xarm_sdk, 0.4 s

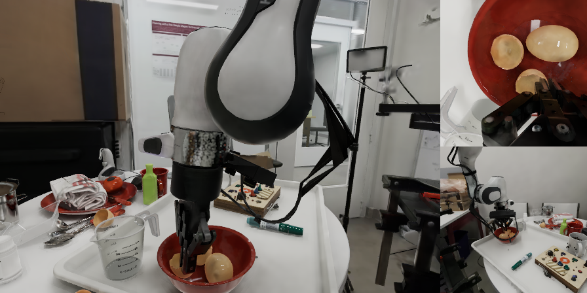R 526 189 56, 8 7 -99, -75 66 -1, 5. Camera 344 485 306, 39 -90 -18, -92 -40 2
arm.set_servo_cartesian([525.8, 188.9, 55.8, -179.3, 5.9, -131.2])
arm.set_gripper_position(49)

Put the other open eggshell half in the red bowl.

arm.set_servo_cartesian([524.8, 188.1, 57.7, -179.0, 5.6, -131.2])
arm.set_gripper_position(186)
